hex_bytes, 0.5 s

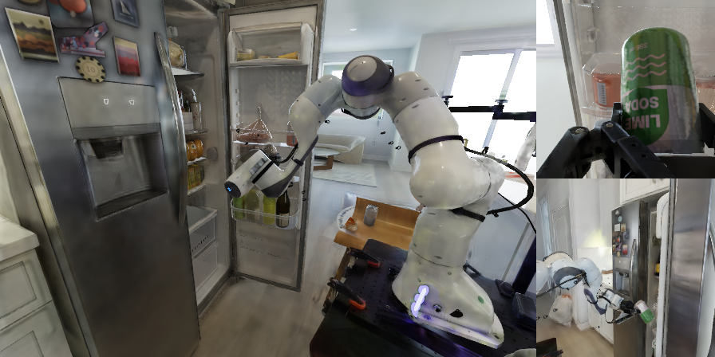R 19 197 988, 39 -18 90, -92 -2 40, 67. Camera 1254, 1 30 95, 100 -2 0

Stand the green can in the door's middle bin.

7B88B583B7B17C27F8B20
